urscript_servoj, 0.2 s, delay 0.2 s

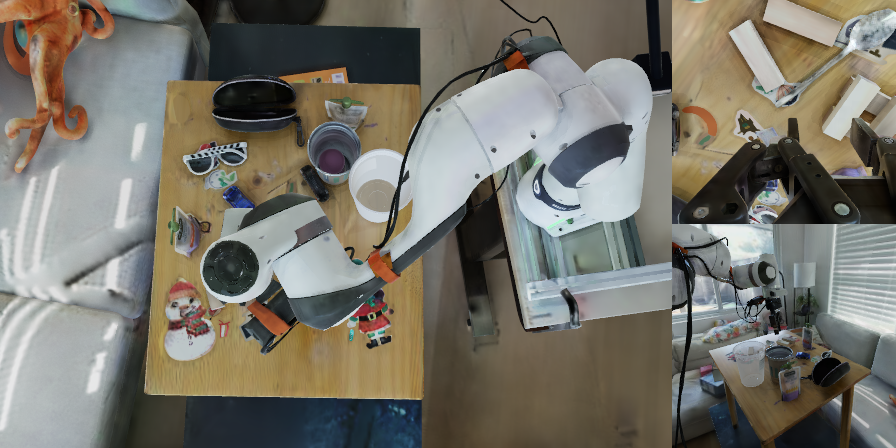R joints -9 20 28 -86 -18 102 76, 640 125 104, 1 -14 -99, 81 58 -7, 47. Camera 528 294 1235, -3 -20 -98, -99 14 0
servoj([-0.1588, 0.3473, 0.4888, -1.5039, -0.3076, 1.7767, 1.3327])
rq_move(120)

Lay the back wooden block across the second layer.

servoj([-0.2741, 0.1444, 0.5188, -1.8017, -0.1367, 1.9247, 0.9366])
rq_move(119)
